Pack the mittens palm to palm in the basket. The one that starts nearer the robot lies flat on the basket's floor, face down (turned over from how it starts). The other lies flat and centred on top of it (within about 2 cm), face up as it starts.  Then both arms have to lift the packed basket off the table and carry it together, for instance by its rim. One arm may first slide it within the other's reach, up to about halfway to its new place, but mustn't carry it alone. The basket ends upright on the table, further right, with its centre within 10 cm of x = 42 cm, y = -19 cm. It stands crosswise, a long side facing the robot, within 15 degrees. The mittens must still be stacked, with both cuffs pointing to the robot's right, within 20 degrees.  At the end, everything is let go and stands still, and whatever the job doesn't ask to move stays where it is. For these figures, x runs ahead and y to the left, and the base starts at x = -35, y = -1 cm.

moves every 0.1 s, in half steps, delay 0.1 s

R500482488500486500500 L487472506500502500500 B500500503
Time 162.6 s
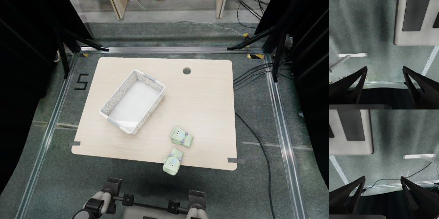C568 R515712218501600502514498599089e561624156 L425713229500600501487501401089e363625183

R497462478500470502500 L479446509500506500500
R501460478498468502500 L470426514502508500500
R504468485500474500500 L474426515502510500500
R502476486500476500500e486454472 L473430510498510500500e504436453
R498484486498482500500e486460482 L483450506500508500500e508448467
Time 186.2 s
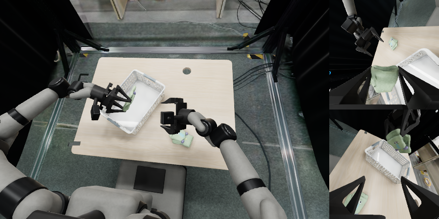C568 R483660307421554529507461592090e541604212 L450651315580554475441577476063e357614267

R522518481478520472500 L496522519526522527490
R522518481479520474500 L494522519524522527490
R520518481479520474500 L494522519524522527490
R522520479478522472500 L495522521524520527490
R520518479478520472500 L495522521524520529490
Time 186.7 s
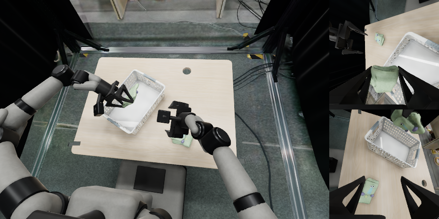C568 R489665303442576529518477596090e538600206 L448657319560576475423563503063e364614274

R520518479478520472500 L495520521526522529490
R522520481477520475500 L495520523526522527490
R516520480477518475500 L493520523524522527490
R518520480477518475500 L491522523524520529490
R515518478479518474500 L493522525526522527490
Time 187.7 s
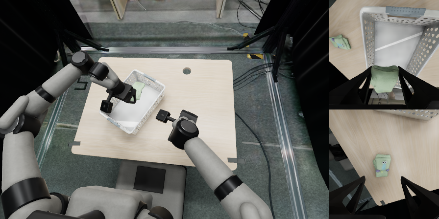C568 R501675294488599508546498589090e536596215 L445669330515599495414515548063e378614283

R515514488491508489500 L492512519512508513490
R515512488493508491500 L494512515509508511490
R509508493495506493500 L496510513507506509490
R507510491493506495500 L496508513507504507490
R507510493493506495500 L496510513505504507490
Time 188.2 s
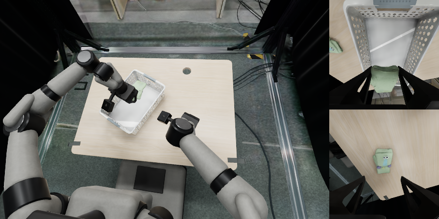C568 R504678292496600503550499586090e535596219 L444670333507600502416505554063e381615285

R509510493495506495500 L493510511505504507490e512492500
R505508493 L495510509505502505490e510490499
R503506494 L497506504
R503504494 L499500506502502502490
R503504494 L500500504
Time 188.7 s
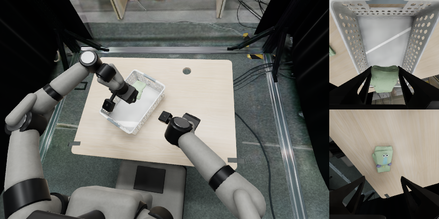C568 R505679291498600502552499585090e535596220 L443673334503600504417500556063e382615285

R501504496 L500498504
L499498504
L497498504
L497498504
L499498504
hold
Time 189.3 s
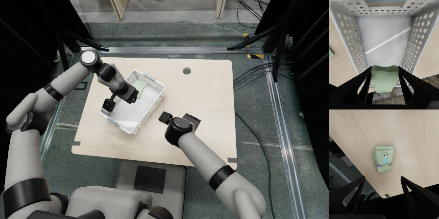C568 R505679291498600502552500585090e535596221 L442673335503600505417500556063e382615286

hold
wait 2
R500528502498502498500 L501528496502498500490
R500558502498504498500 L501558490502494500490
R498548496 L504554483
R498546496 L495560489
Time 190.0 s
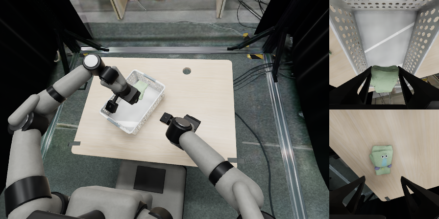C568 R506687290499600500554501584090e536599224 L444680334503600506417499555063e381619286

R499544504 L496556499
R496550502498502500500 L501558496
R492544499 L501556492
R494528503 L505536491
R496522500 L505524495
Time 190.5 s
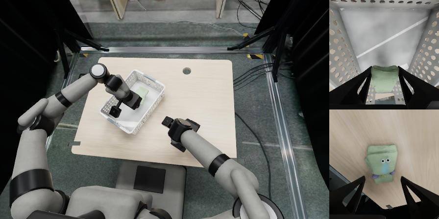C568 R507697290501600499555500583090e538603230 L442691334502600507416498554063e379628287

R496518502 L505522495
R496518500 L503524496
R494516501 L505522493e502506502
R494512503 L503516496e502502500
R494510503 L501516494
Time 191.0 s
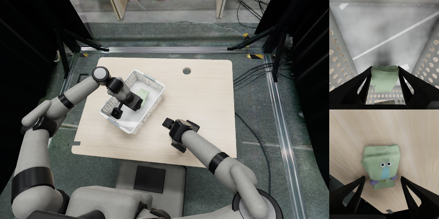C568 R507701290501600499555500583090e538604231 L442696334502600506416498554063e378631288

R496506502 L502514498
R496502500 L501514496
R496502502 L503516496
R496500502 L505510495498500498526
R496500502 L505506495498500498526
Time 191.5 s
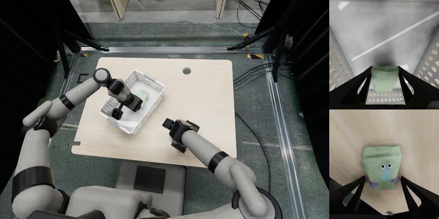C568 R507701290501600499555500583090e538605232 L442698335502600507416498554064e378632288

R496500502 L505502495498500498524
L505502495498500498506
L505502495
L503502496
L501502496
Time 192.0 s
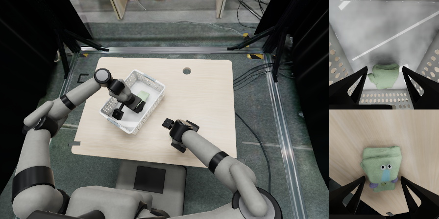C568 R506701291500600500555500583090e538605232 L442698334502600506416498554087e378632288

hold
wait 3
R500498500500500500460
R500498500500500500460
R500500500500500500460
R500500500500500500460
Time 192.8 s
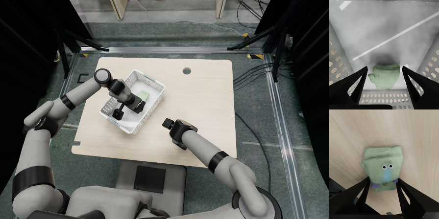C568 R506701291500600500555500583062e538605232 L443698334502600506416499554087e378632288

R498498500500500500460
R500498500500500500460
R500468500 L500470500
R500440500 L500438500
R500400504502490500490 L497398506
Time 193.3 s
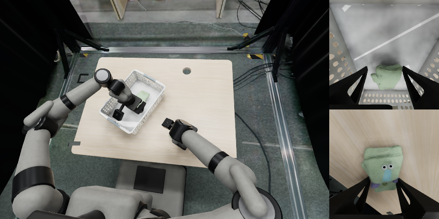C568 R505698290499600498555502583062e537603229 L445694332504600503416502554087e379628287

R503378506502482498490 L496374513506500503500
R500376512504472498490 L481388506506486503500
R492388517504464498490 L472410500504472501500
R473424530504460500490 L455446494502464502500
R459454544502462500490 L452468488502464502500
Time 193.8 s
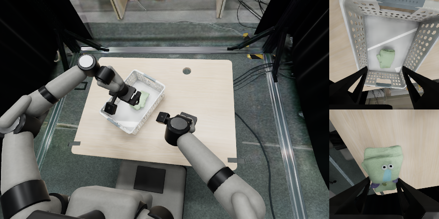C568 R503672293500600500533500594062e533594220 L442671332506600504409503540087e377611281

R470480532500476500490 L464482490502476502500
R464492537500472498490 L464490490502474502463
R457502544500464498490 L464492484502466500463
R448502555500458500490 L455494479500462500475
R446502549498458500490 L454492484502460498500
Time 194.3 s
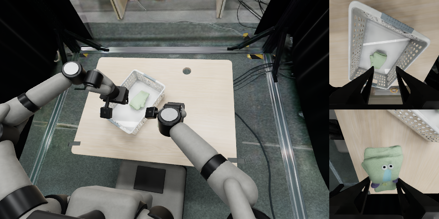C568 R493670304499600500504500600062e531593228 L433670328504600505401503513047e369605271

R452502549500460498490 L458492485501460496500
R450502549500458498490 L461494481499460496500
R450502549498458500490 L461494483500460498500
R452502549498458500490 L461492483502460498500
R452504549500460498490 L463492482502460498500
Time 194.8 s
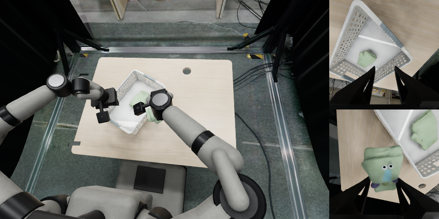C568 R481671317499600500469500595062e527596242 L423670323505600506403506476048e361600259

R450504549500460498490 L461492483502460498500
R446502551500458500490 L463494482500462498500
R446502553500458500490 L463494482499462496500
R468504532498476498490 L476494489502478498500
R466504531498478498490 L476494489502478498500
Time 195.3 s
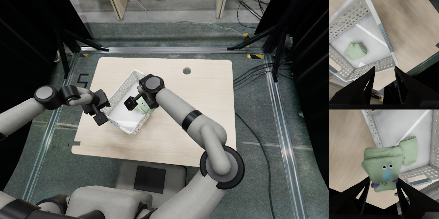C568 R469672329499600499439500579062e521602257 L414670320506600507417509445048e356598248

R459502542500470498490 L472494485500472498500
R463500541502474500490 L476496483500476498500
R460504533500478498490 L474494487502480500500
R462502537500480498490 L476494487500480500500
R463500539500480500490 L478496487500480498500
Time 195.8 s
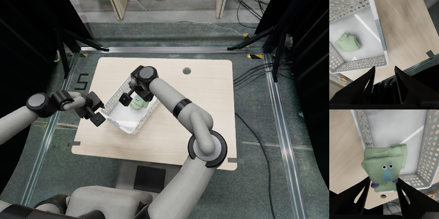C568 R460672338499600500425500567062e516606265 L409670317506600508429510431048e354597241

R469502526500482498490 L481496490500484498500
R480502519500490498490e468498516 L487496492500490500500
R486498514500494498490e471490510 L487496492502492500500
R489496511 L484496488500492500500
R485496510502494500490 L482498488500490500500
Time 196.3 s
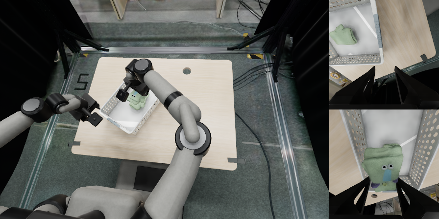C568 R456673343500600499420501560062e509609271 L405670314506599508437510423048e353597237

R489496507 L485496492500490500500
R493494509 L491496491500494500500
R495496511502498500490e480490502 L491496491500494500500
R497498510e478488503 L491498491
R493496507500496500490 L489498491500494500500
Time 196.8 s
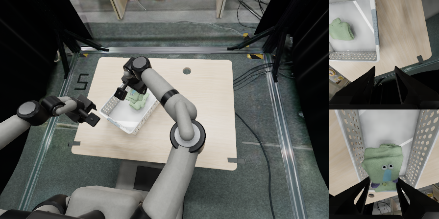C568 R455674345501600499418501558062e506609272 L402670313506599509442511419048e352597233

R491492505 L491496493
R494494503 L497496494
R498494502 L501498496
R498494502
R498494500e492490497
Re492490497
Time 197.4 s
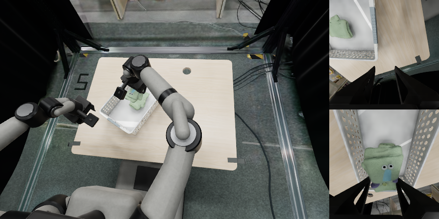C568 R453673345499600499417500556062e504608273 L401669313506599509444511418048e352597232

hold
hold
hold
hold
hold
hold
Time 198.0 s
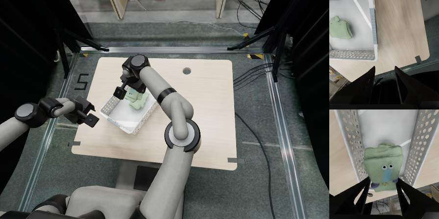C568 R453673345500600499417500556062e503607272 L401669312506599509444511418048e352597232

hold
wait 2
R500530498
R497560494502502500490
R499548494
R501552494
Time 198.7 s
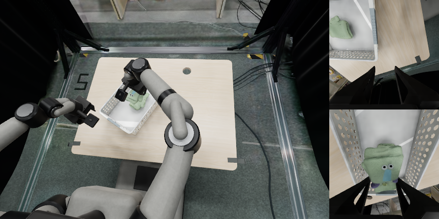C568 R453681344499600499417500556062e503609273 L401669312506599509444511418048e352597232

R502560502
R500560500
R500556496
R500542502
R500524502
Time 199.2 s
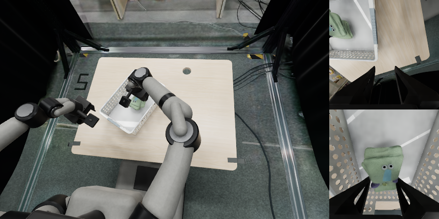C568 R452692344499600499417500556062e503614275 L401669312506599509444511418048e352597232

R504510503
R506504503500502498526
R504502503500502498526
R504502503500502498524
R502502502500500498506
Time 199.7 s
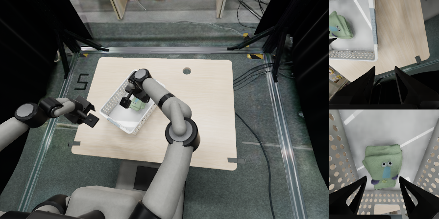C568 R452693344499600499417500556086e503615275 L401669312506599509444511418048e352597232

hold
hold
hold
R502468500 L504500503
R500438500 L511502505
R500418502502500502500 L515502506
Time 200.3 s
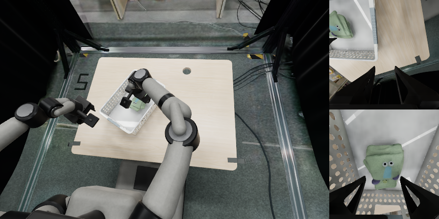C568 R452690344501600498417502556086e503613275 L400669313506599510445511417048e352597232

R506414503 L519504508
R510420499502500504500 L521504507
R506446497 L517502506
R530466498502498504500 L517502508
R554480497503498506500 L521504509
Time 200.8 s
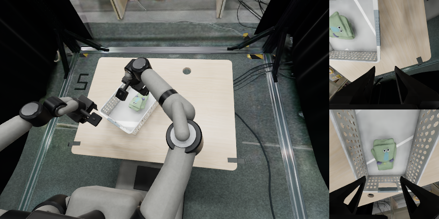C568 R455674345499600502418498557086e506606271 L403670314505599510445511417048e353597235

R575482501503500508500 L526504511
R553486502503500508500 L517504508
R542494499503500508464 L513502506
R540496499503498508464 L513502506
R542498499503498506476 L513502506
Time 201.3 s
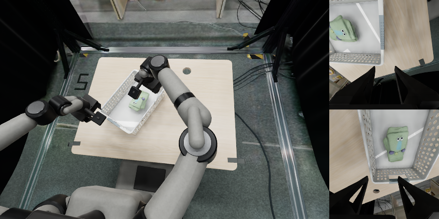C568 R469672345495600504418494557054e513605266 L407671315505599509444511418048e354597238

R540500501503500506500 L511502507
R532498500504498503500 L509502507
R522498499 L509500507
R520498499 L509500505
R514500500501498504500 L509500505
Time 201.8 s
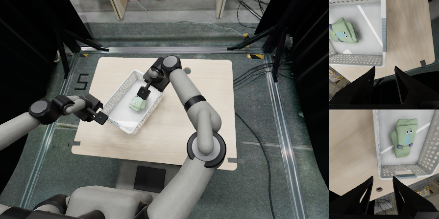C568 R477672345493600506418491557049e517605264 L409671315505599509444511418048e354597240

R512500500 L507500505
R512498500 L507500505
R512496502 L506500503
R510496503 L507500505
R512498502 L505500505
